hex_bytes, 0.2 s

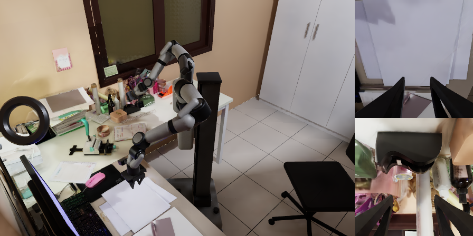R -336 982 1689, -41 74 54, -80 0 -60, 59. L -200 971 855, 0 100 0, 75 0 67, 35. Base. Camera 1111, 0 56 83, 100 0 0

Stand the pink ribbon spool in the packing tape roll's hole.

76D7DA8847937A27CC55C80080080080080080099E800800800
